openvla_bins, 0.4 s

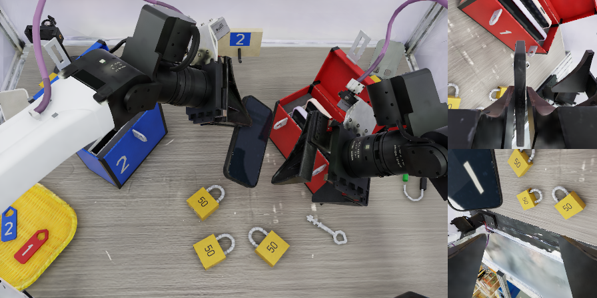R 124 58 533, -57 14 81, 79 37 49, 86. L 30 -53 564, 74 3 67, 67 -2 -74, 13. Camera 720, 2 -48 -88

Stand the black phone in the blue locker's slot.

128 128 128 128 128 127 255 90 107 126 134 106 151 0
